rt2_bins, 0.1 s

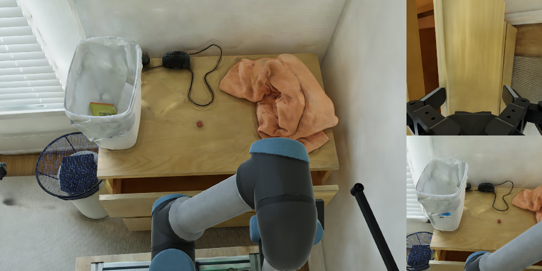R 266 -375 -69, 57 -1 -82, -82 0 -57, 85. Camera -198 -68 1357, 45 -2 -89, -5 -100 0

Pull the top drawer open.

0 123 128 128 128 128 128 1
